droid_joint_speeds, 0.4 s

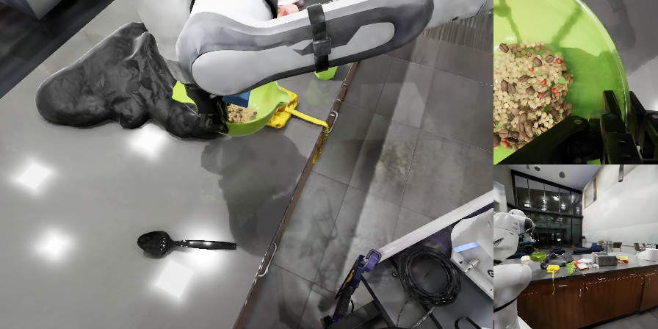R joints 40 26 15 -80 -10 97 7, 421 493 230, -5 -17 -98, -74 67 -8, 6. Camera 36 618 746, 47 -21 -86, -43 -90 -1

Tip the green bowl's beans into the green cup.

[-0.24, -0.28, -0.01, -0.38, 0.08, 0.29, -0.38, 0.99]
